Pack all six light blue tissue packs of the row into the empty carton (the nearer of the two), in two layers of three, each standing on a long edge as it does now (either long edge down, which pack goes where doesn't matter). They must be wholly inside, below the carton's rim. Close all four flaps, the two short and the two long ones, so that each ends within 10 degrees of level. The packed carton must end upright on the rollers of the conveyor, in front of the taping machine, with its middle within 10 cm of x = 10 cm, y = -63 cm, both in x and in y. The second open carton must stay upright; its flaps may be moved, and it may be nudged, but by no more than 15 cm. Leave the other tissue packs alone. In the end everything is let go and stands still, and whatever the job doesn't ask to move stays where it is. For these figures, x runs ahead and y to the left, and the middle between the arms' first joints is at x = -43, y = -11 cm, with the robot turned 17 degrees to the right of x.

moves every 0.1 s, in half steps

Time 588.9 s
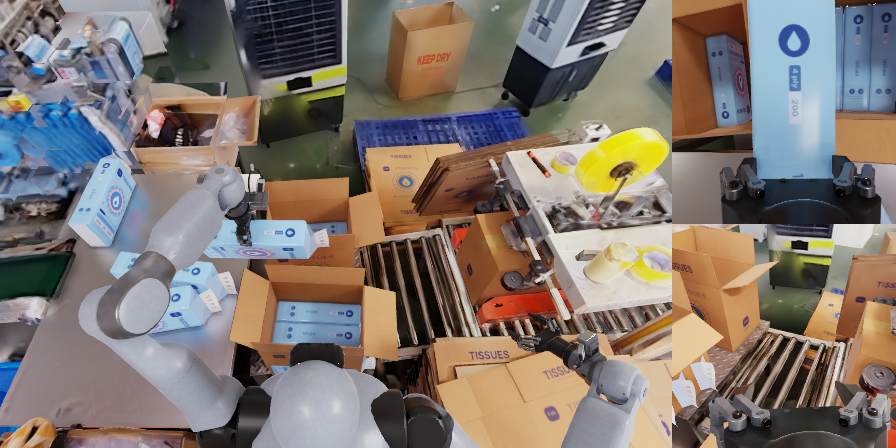C555 R632778355462558572587497549090e611751229 L435745409501598518498518402075e407651311

L617496438506504501490
L619496438506504501490
L617496438506504501490
L619496440506504501490
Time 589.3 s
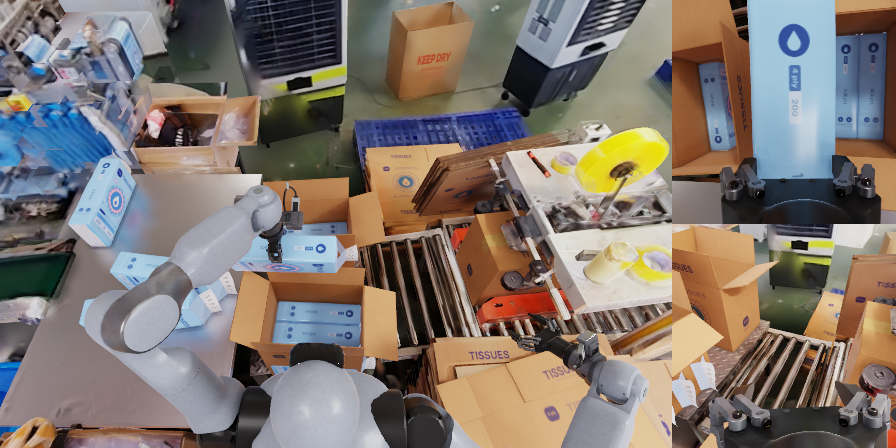C555 R632778355462558572587497549090e611751229 L459746396501598520497520402075e414647306

L608496447504504501490
L595496453504504501490
L566494470506502501490
L544490481506504501490e536486476
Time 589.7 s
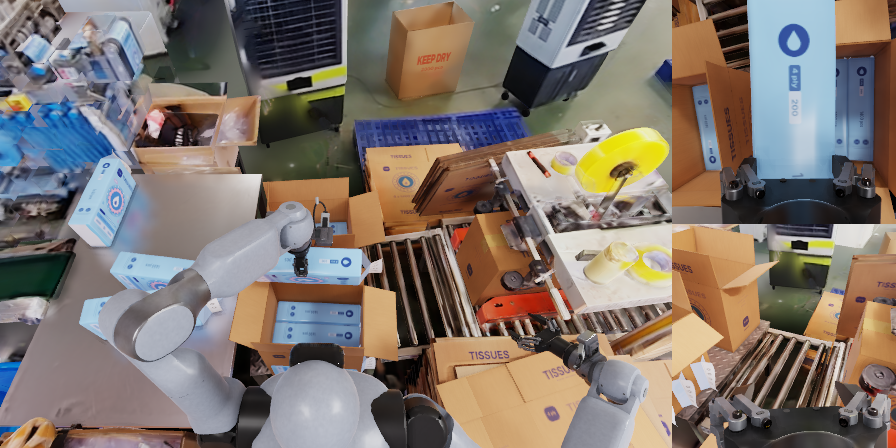C555 R632778355462558572587497549090e611751229 L475747387501598521495521402075e421644304

L519490495e526488478
L506490503
L499490508
L501490504
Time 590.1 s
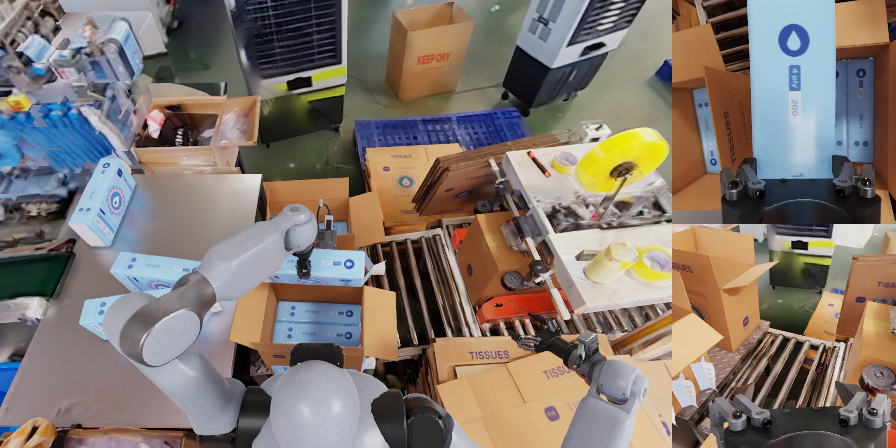C555 R632778355462558572587497549090e611751229 L477747386501598522494522403075e423643302

L501490504
L501492504
L501494504
L502496502
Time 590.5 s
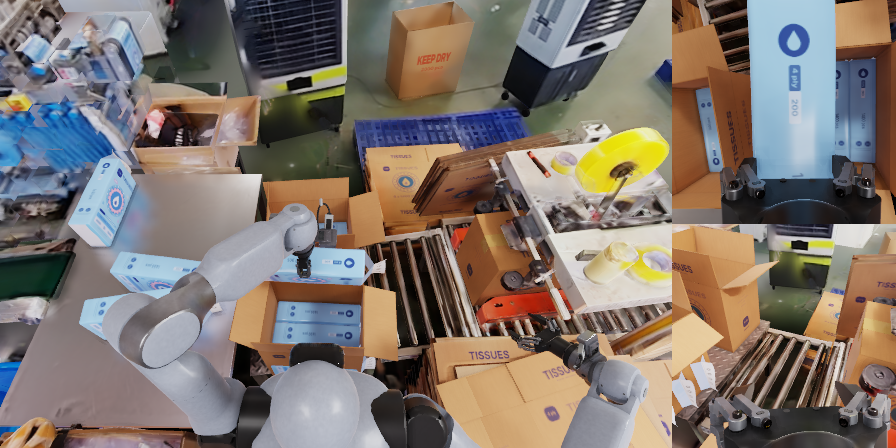C555 R632778355462558572587497549090e611751229 L477746387501597523494523403075e424643302

hold
hold
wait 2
L504512503494498499490
L505526505488498500490
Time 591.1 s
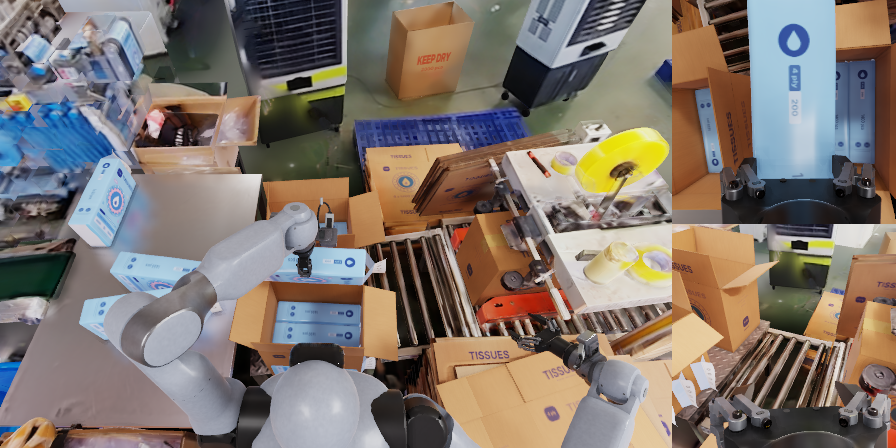C555 R632778355462558572587497549090e611751229 L477747387501598521495521402075e424643304

L504562511486498502490
L503588517490500500490
L503616509
L498630500500500500490
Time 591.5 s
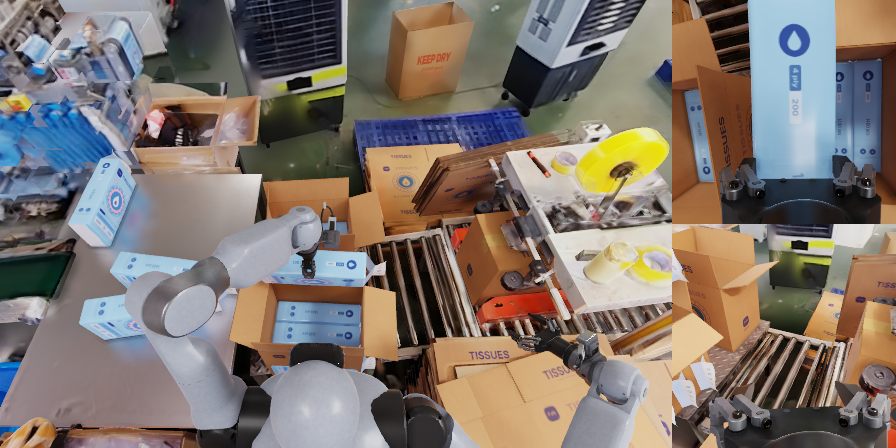C555 R632778355462558572587497549090e611751229 L479763392502598519495519402076e427647315

L497630483
L494618477495500503490
L497588495
L495582491
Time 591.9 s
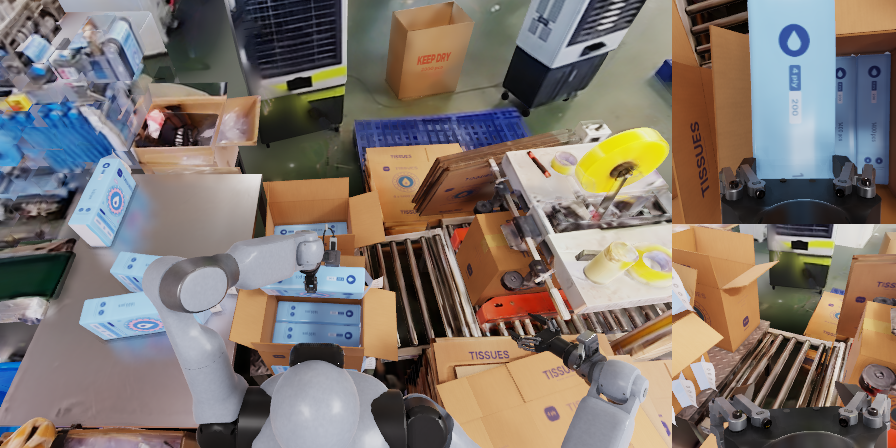C555 R632778355462558572587497549090e611751229 L478784391501598519495519402076e428653326

L497588493
L499594494
L497616493
L494646485494500501460
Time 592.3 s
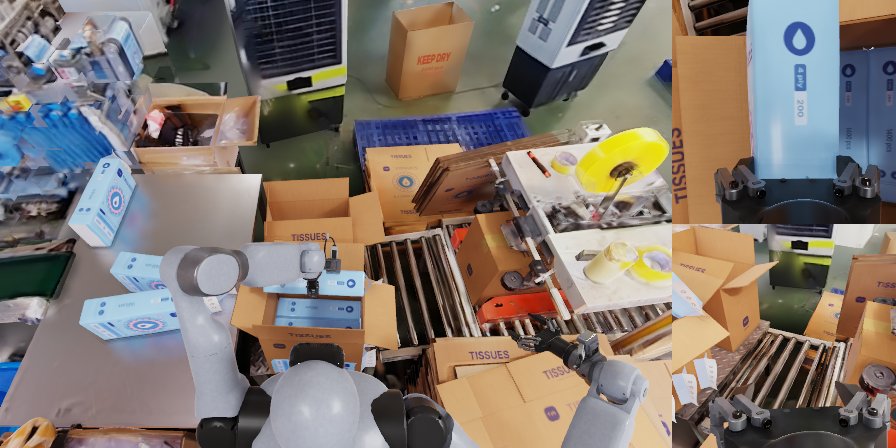C555 R632778355462558572587497549090e611751229 L479800396502597524495524403085e430661337

L494652465488500502460e503590592
L490640462486500502460e497592583
L498590486494500499460
L500554510502500498460
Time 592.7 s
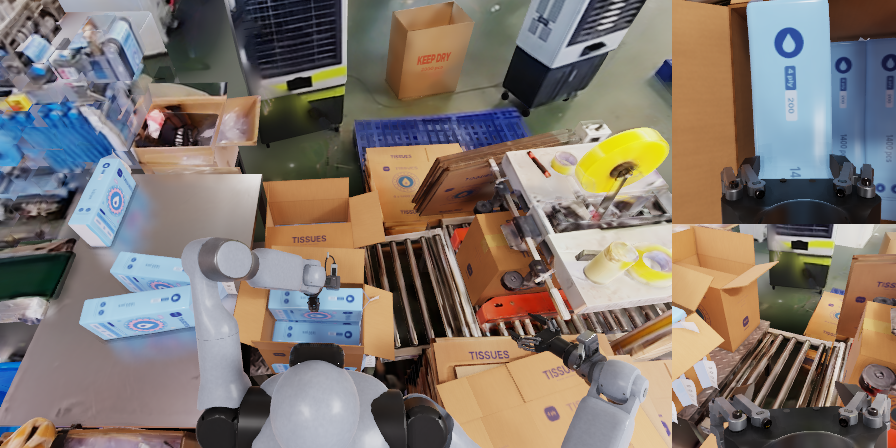C555 R632778355462558572587497549090e611751229 L478823392501598519495519402073e431675351

L498540500498500500460
L499536494498500502460
L500520498500500502460e492522513
L501510496e489514508
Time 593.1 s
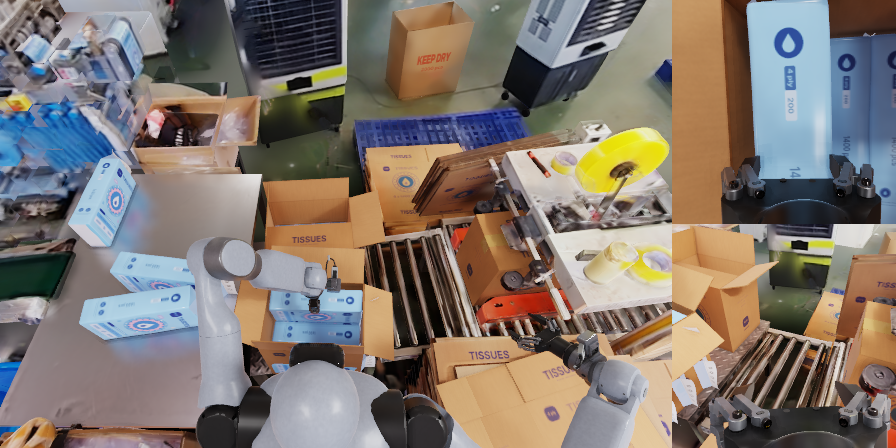C555 R632778355462558572587497549090e611751229 L478827392500598519495519402073e432679354

L501508494
L499508494
L499508494
L499508494
L499508494
L499508494
L499506494498500500518
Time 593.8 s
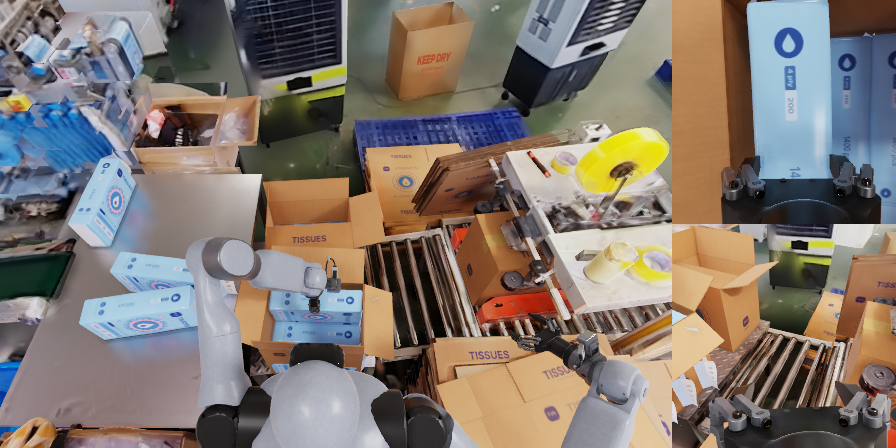C555 R632778355462558572587497549090e611751229 L478827392500598519495519402073e431679354

L499506494498500500518
L499492492498500500516
L498478486498500500506
L497444483
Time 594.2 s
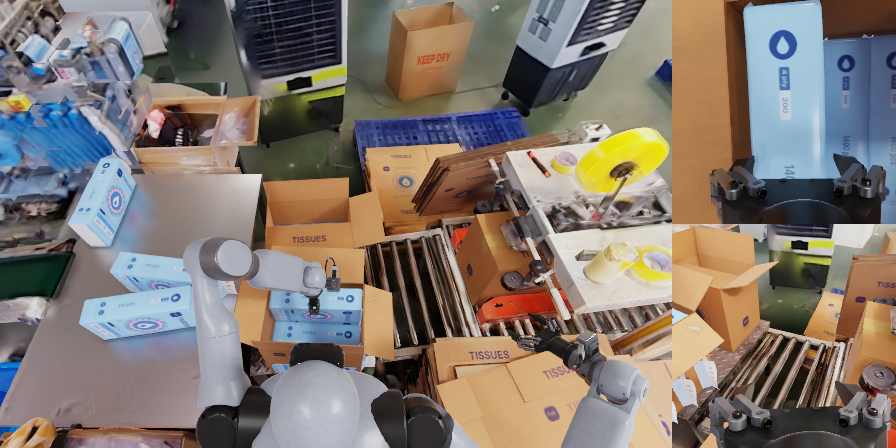C555 R632778355462558572587497549090e611751229 L478824391501598519495519402088e429677351

L494420477
L470402475494498499500
L446398469488498500500
L429394474488496500500
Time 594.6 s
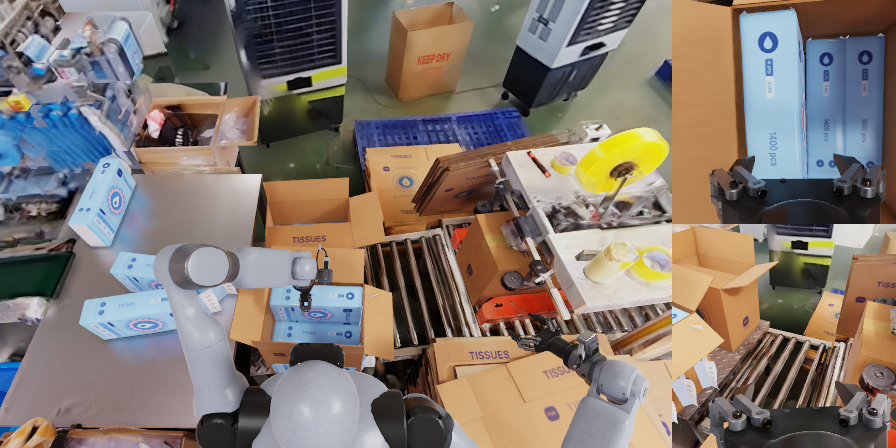C555 R632778355462558572587497549090e611751229 L471805386501599512496512401088e422664339

L428392472488498500500
L419398473490496500500e466436399
L413404476490496500500e472444400
L394418477491494503500
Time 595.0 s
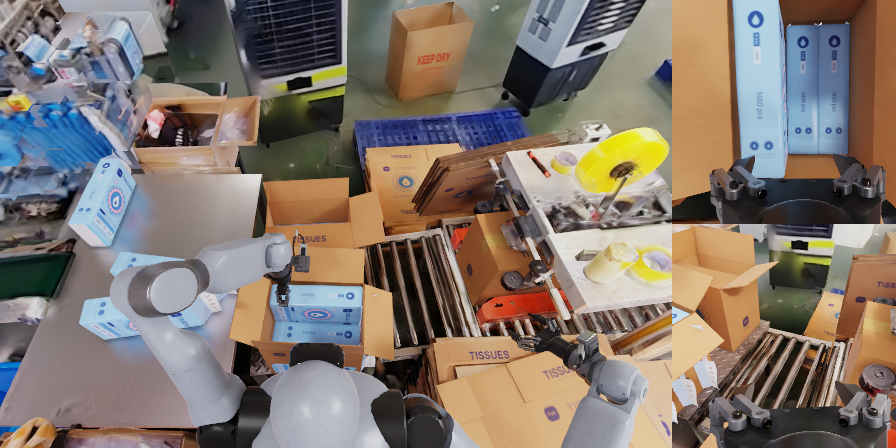C555 R632778355462558572587497549090e611751229 L454785380500600504497504400088e413653320

L387430482494492501500
L382448481494494499500
L375460482496494499500
L371472485498492500500
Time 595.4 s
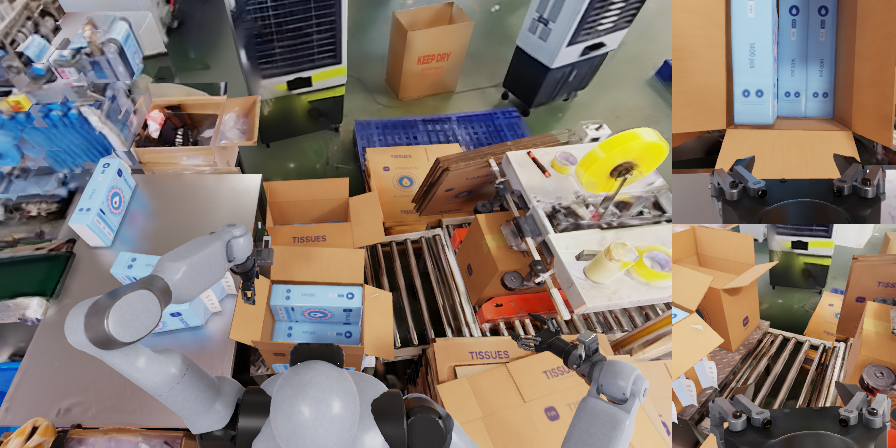C555 R632778355462558572587497549090e611751229 L430775377500600501500501400088e401651306

L370480487498492500500
L368490489498492500500
L368494491498490500500
L370498489498490500500e441530462
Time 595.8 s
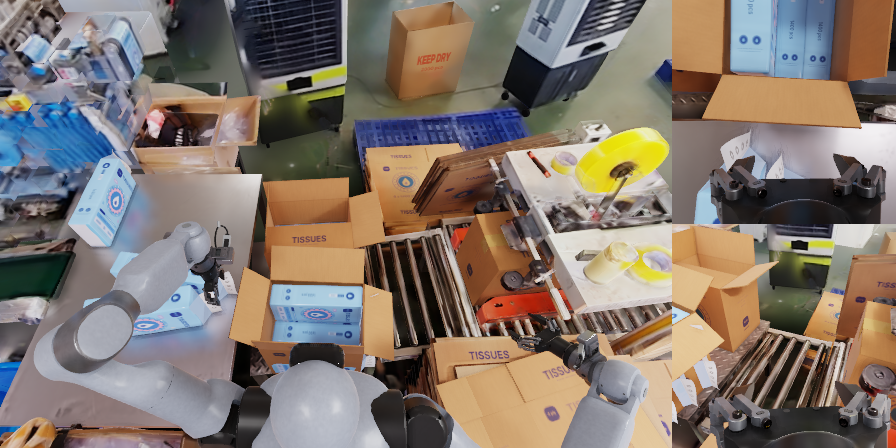C555 R632778355462558572587497549090e611751229 L404773375499600500504500400088e392655297

L368496491500492500500e441534462
L372498491500492498500
L367496493500492498500
L368496491500492500500
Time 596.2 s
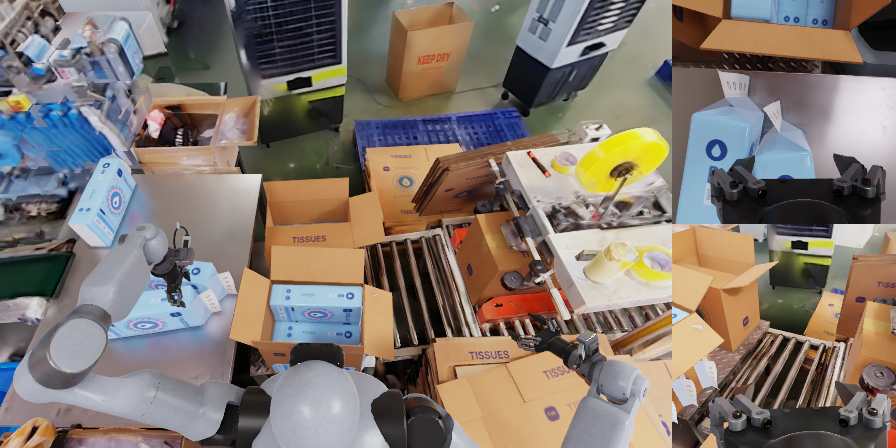C555 R632778355462558572587497549090e611751229 L377773374500600500508500400088e382661291

L366496490500492500500
L368496491500492500500
L365496492500492500500
L378496492500492500500
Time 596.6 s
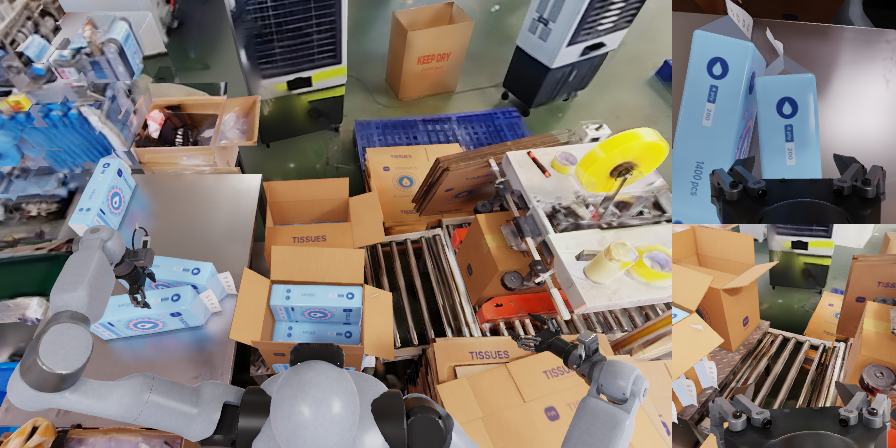C555 R632778355462558572587497549090e611751229 L351772372500600500511500401088e376666290

L390500492500492500500
L424500492
L450500494
L478500496e506496515
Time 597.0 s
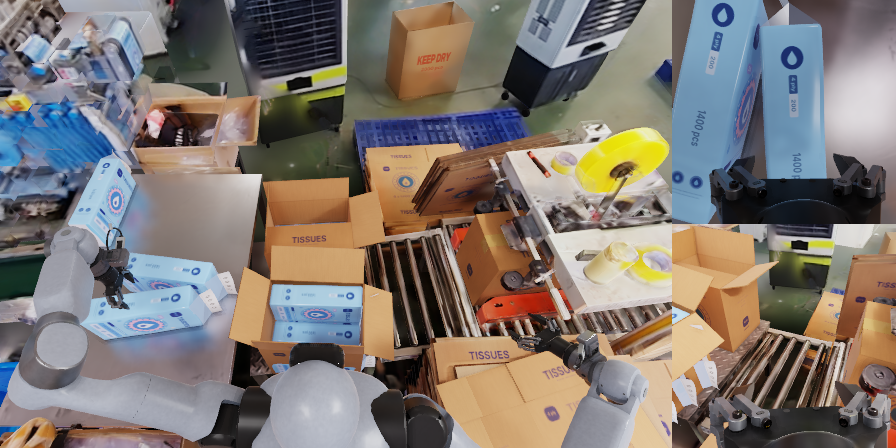C555 R632778355462558572587497549090e611751229 L338772372500600501514501401088e373670291

L493502495e510492512
L499502494
L501502496
hold
L503502496
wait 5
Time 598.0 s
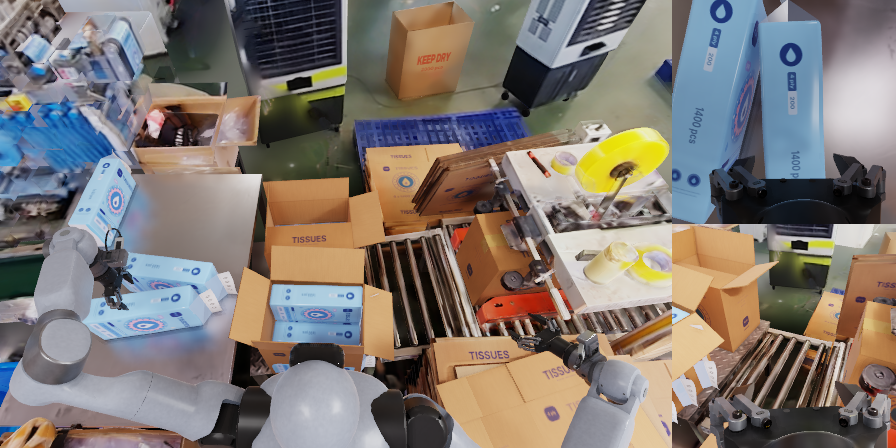C555 R632778355462558572587497549090e611751229 L337772371500600500514500401088e374669293

L498510500
L498520498
L499540496500498500500
L499556494e494510513
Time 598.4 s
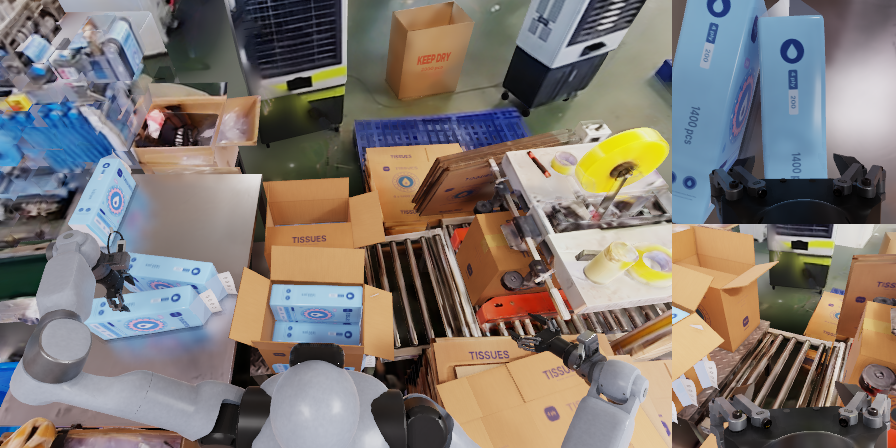C555 R632778355462558572587497549090e611751229 L337777371500600501515501401088e373670293

L499556492e494512513
L501546494
L500540498
L500540498
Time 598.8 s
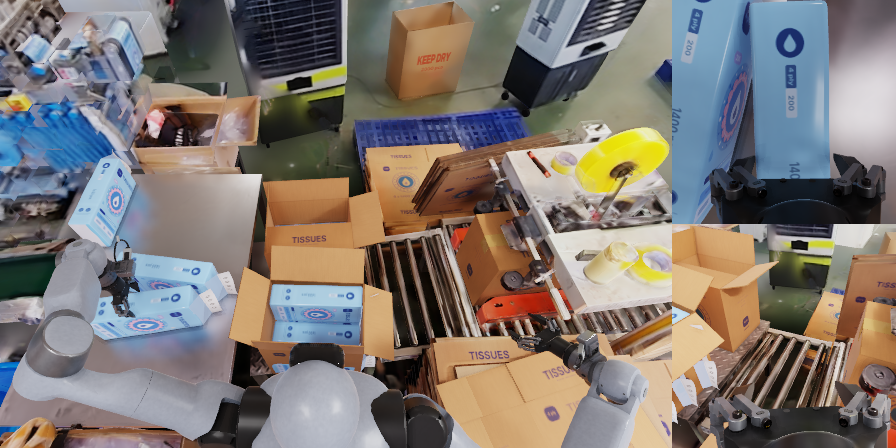C555 R632778355462558572587497549090e611751229 L337786370500600500515500401088e372672295

L500534500
L500528500
L500516500500500500460
L502506502500500500460
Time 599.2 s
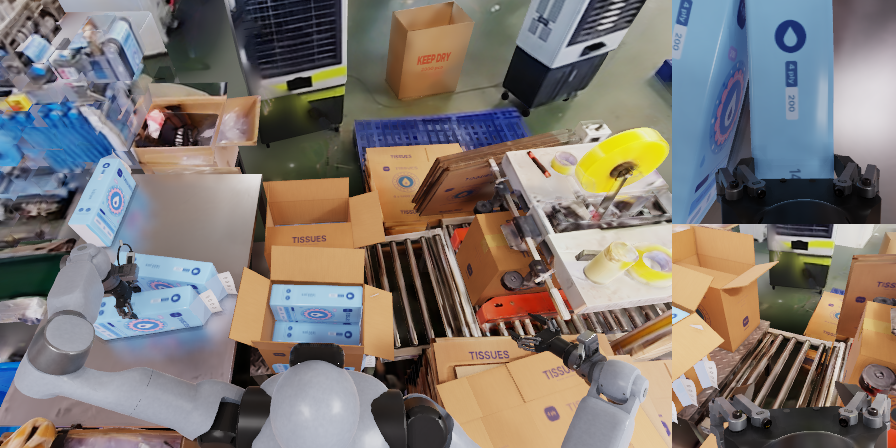C555 R632778355462558572587497549090e611751229 L337790370500600500515500401079e371674296

L502500502500500500460
L502502500500500500460
L502502500500500500460
L502502500500500500460
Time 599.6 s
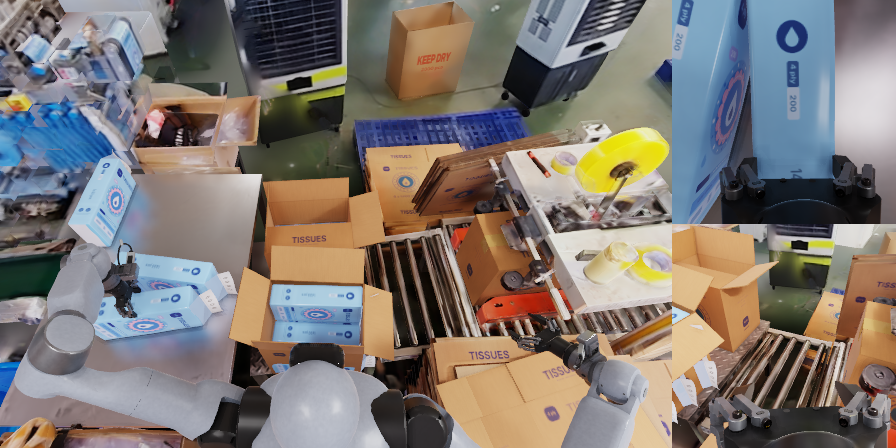C555 R632778355462558572587497549090e611751229 L337790370500600500515500401075e371673296

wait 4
L502490498
L502478498
L519454497
L532432501
L553404500
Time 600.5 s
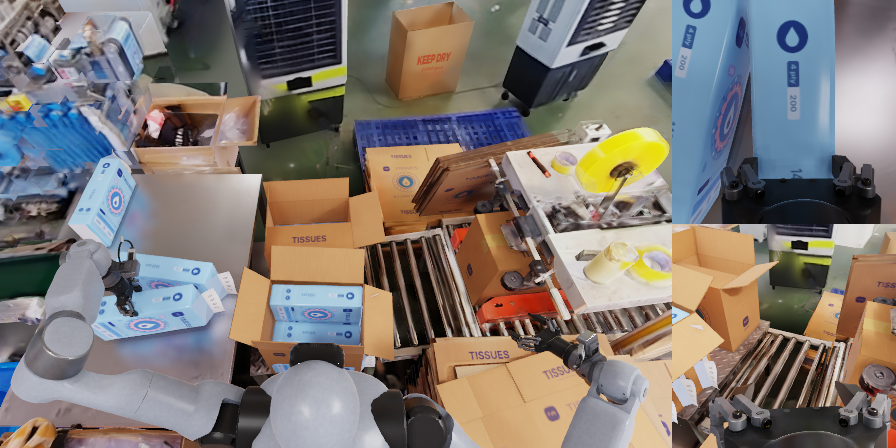C555 R632778355462558572587497549090e611751229 L342782368501600498515498401074e374669293

L564392494502502500490
L574386494
L580386497502504502490
L594400497
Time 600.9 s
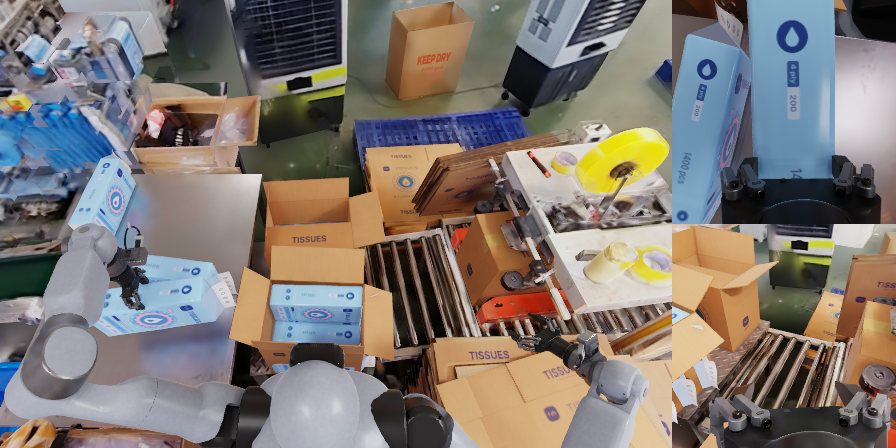C555 R632778355462558572587497549090e611751229 L358761366501600497514497401074e384658285

L602412498502506502490
L614432496500506500490e573450477
L622444497500506502490e580452485
L626462498500508502490
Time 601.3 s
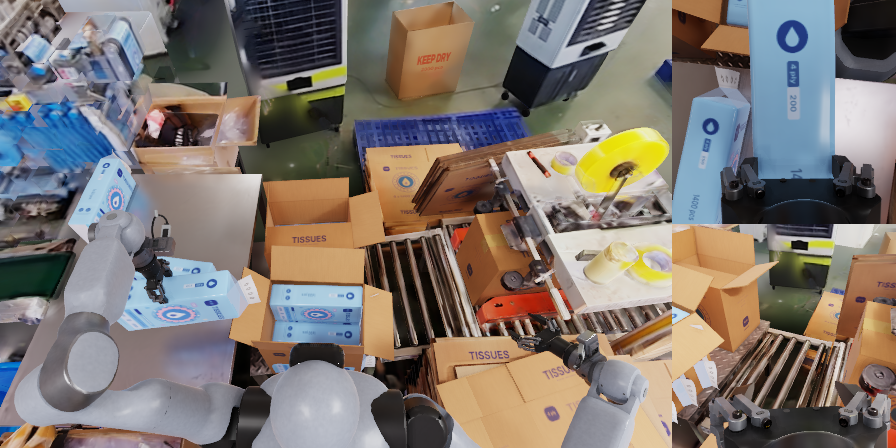C555 R632778355462558572587497549090e611751229 L382749364501600496511496401074e397649282

L628474498500508502490
L632484499500508502490
L633490501500510502490
L632494501498510500490e557478509
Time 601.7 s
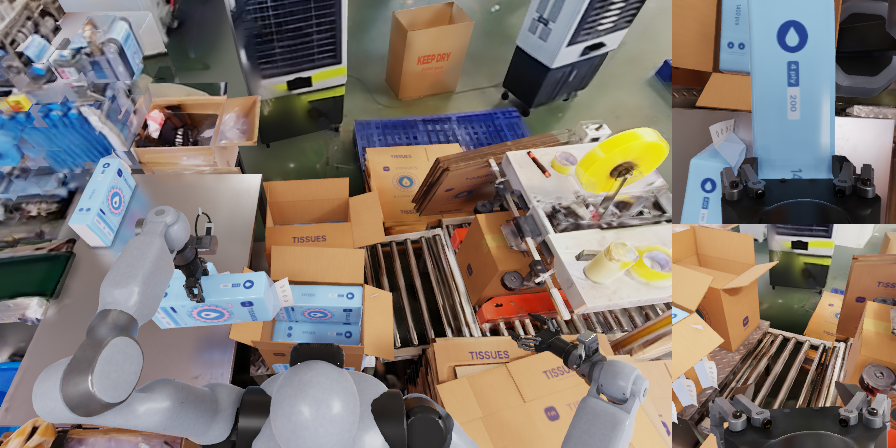C555 R632778355462558572587497549090e611751229 L409747364501600494507494400074e408644281

L632496501498508502490e552482515
L630496501498508502490
L632496501498510500490
L631496503500510502490
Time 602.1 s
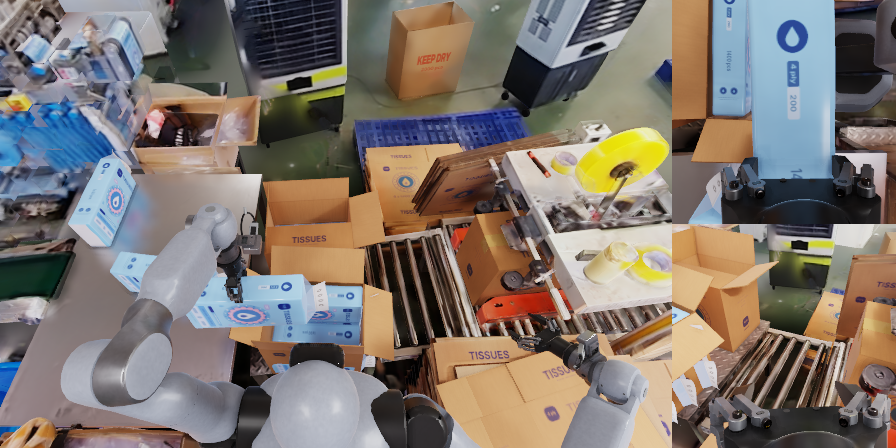C555 R632778355462558572587497549090e611751229 L435747363501600492502492400073e418642286

L631496503500508502490e514500537
L633496501498508502490e503504547
L639496502498510498490
L627494504500510498490
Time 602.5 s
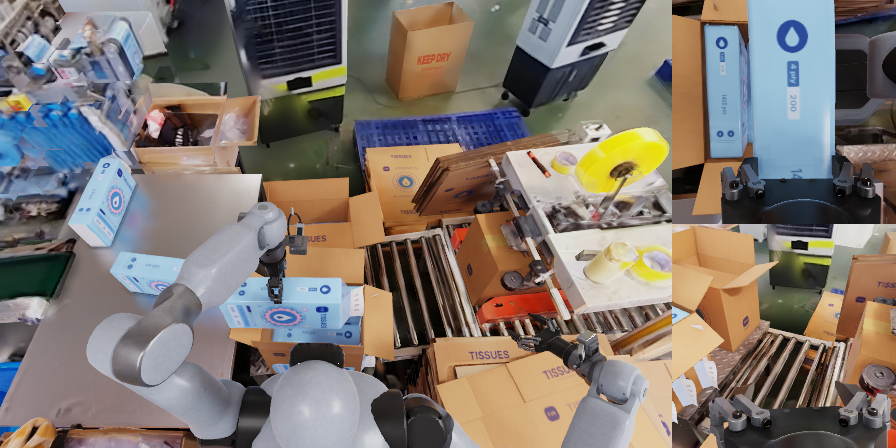C555 R632778355462558572587497549090e611751229 L462748362500599489497489401073e423641294

L609494505500508500490e534502542
L576494506e514506537
L554494505
L525494506
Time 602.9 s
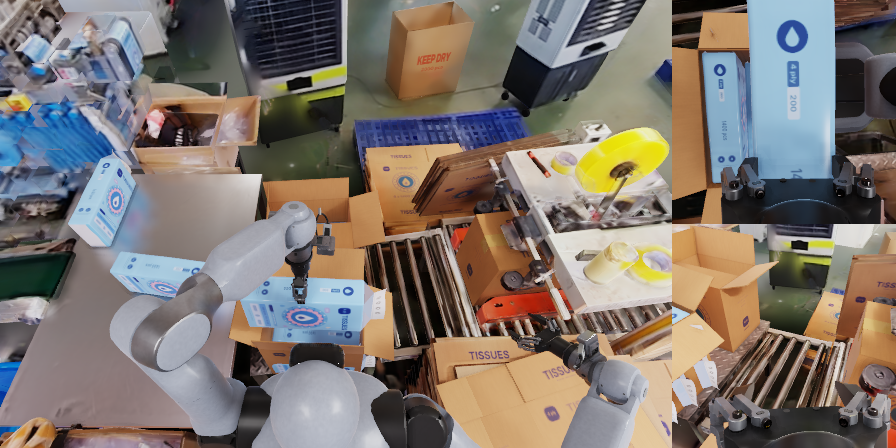C555 R632778355462558572587497549090e611751229 L475748362499599488495488401073e428642300

L511492508
L503492507
L503494505
L503494505
L503494505
L503494505
L502496502
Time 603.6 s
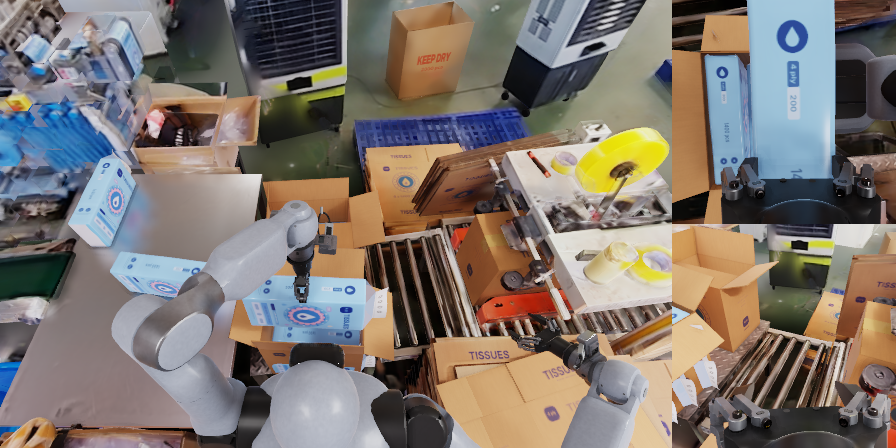C555 R632778355462558572587497549090e611751229 L476747363499599489495489401073e429642300

hold
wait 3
L500512500
L500526498
L497562491496500501490
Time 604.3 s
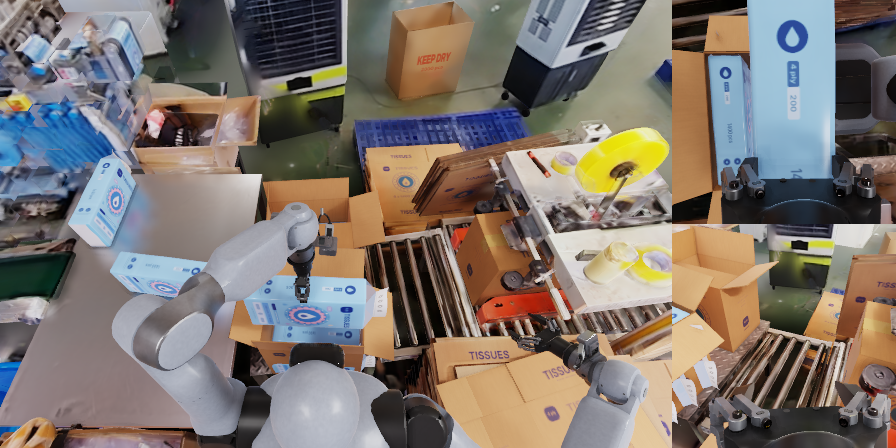C555 R632778355462558572587497549090e611751229 L476750364499600490495490401073e429642302

L498590488491500503490
L496616485489500502490e494526576
L494628487489500502490e492534588
L496616485490500500490
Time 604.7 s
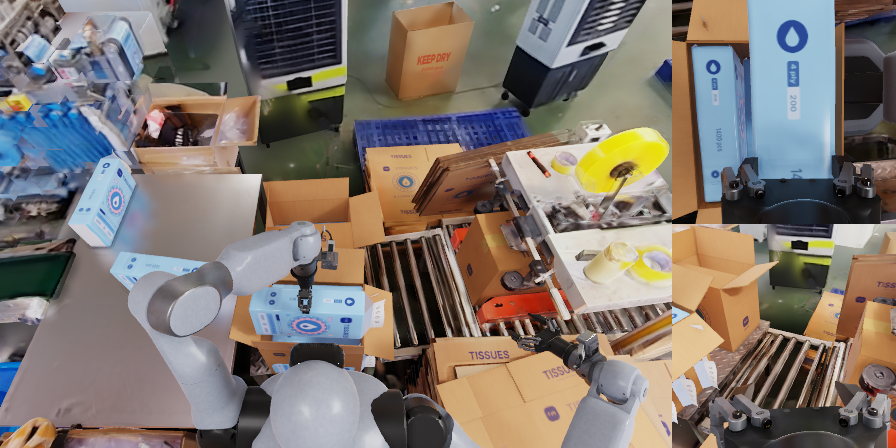C555 R632778355462558572587497549090e611751229 L476769363498599487495487401073e428646314

L499600484492500501490
L498584488
L496578485
L496584485e497538558
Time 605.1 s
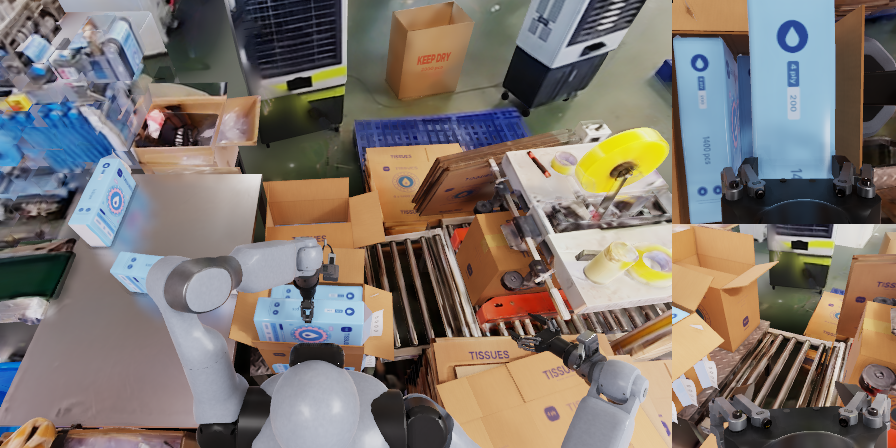C555 R632778355462558572587497549090e611751229 L476789363498599485496485401073e430653327

L496594485e495546568
L497614481
L499626482
L495622479
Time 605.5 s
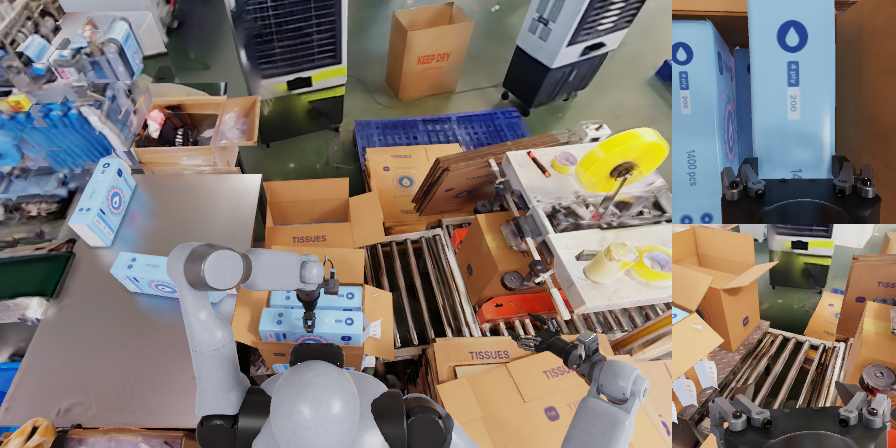C555 R632778355462558572587497549090e611751229 L476811362498599486496485401073e431664341

L495610479e500578573
L496580485e491566555
L500558486
L504540490
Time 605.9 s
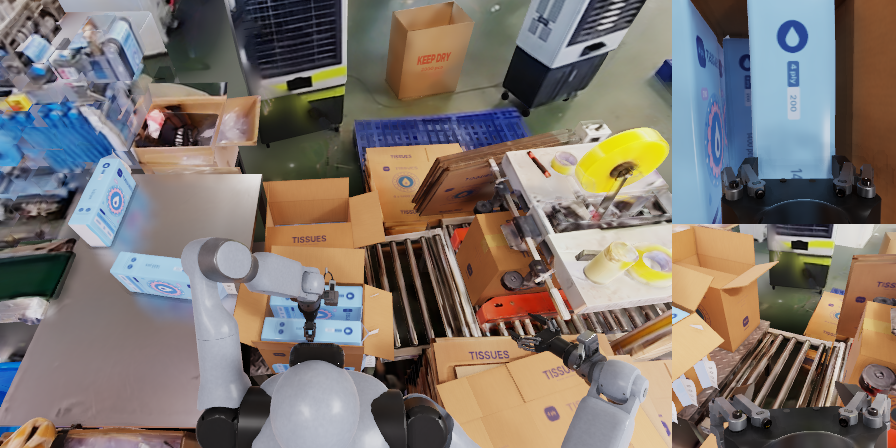C555 R632778355462558572587497549090e611751229 L475826360498599484496484401073e431675351

L501532492
L497518491
L497508491e491510507
L499504494e491508505
